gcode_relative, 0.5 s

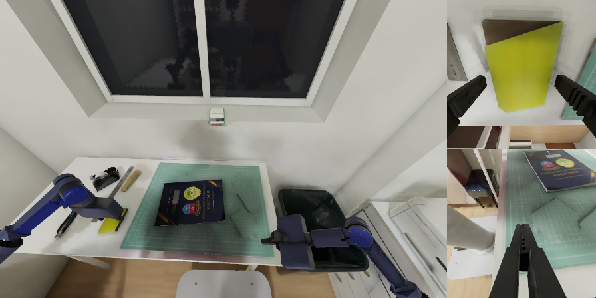R 301 -151 78, 12 76 -64, 99 -14 1, 0. L 398 497 28, 0 0 -100, -4 -100 0, 82. Base. Camera 131 0 713, 72 1 -69, 1 -100 0

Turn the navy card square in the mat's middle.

T2 G91 G1 X-0.1 Y-1.6 Z9.4 A0.0 B0.4 C-0.3 S82.0
